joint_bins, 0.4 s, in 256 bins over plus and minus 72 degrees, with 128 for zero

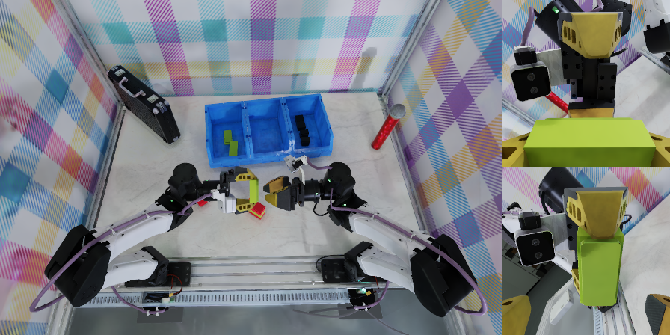R joints 31 60 23 37 -61 47, 163 -37 249, -3 100 -1, 67 2 -74, 78. L joints -38 67 27 37 52 45, 176 3 246, 0 -100 -3, -74 2 -68, 63. Camera -156 3 957, 49 1 -87, -2 -100 -2

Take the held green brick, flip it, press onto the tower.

138 136 132 132 139 128 211 128 128 128 129 128 128 58
